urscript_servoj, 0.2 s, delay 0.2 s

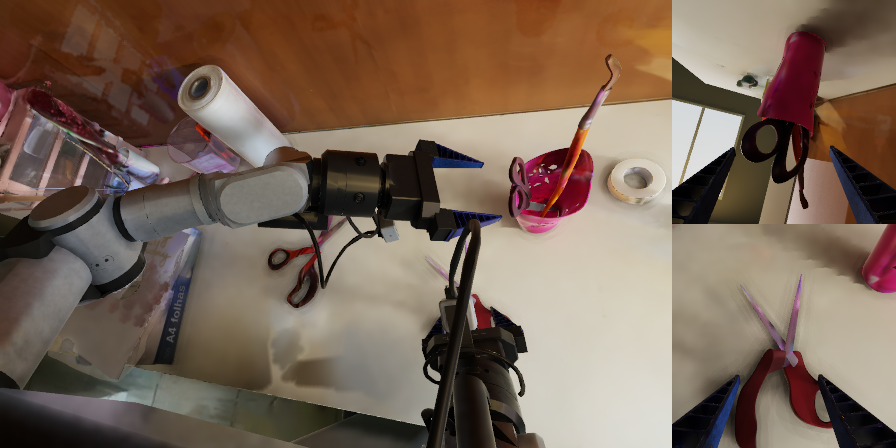R joints 39 -19 24 -131 3 40 -85, 216 -170 19, 66 16 -74, 25 -97 1, 79. L joints -65 29 -73 -82 -74 -18 122, 376 -198 166, 9 -86 -49, 94 24 -25, 95. Camera 155 -209 703, 28 38 -88, 12 -93 -36
servoj([0.6750, -0.3267, 0.4159, -2.2862, 0.0479, 0.6912, -1.4872]) # right
rq_move(61) # right
servoj([-1.1423, 0.5141, -1.2828, -1.4306, -1.2880, -0.3220, 2.1294]) # left
rq_move(21) # left

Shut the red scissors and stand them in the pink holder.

servoj([0.6560, -0.3512, 0.4322, -2.2678, 0.0753, 0.6811, -1.4361]) # right
rq_move(164) # right
servoj([-1.0986, 0.5701, -1.3059, -1.4978, -1.2333, -0.2340, 2.0246]) # left
rq_move(19) # left
